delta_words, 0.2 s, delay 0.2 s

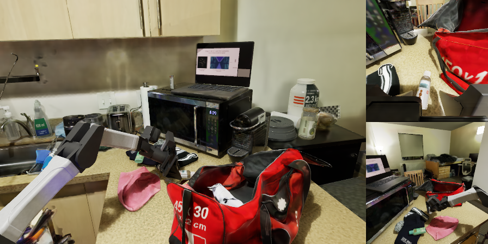R -40 530 829, 85 51 12, 11 4 -99, 73. Camera 561, -1 34 94, 100 4 0

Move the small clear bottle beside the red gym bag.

R right 6 down 8 away 7 tipaway 2
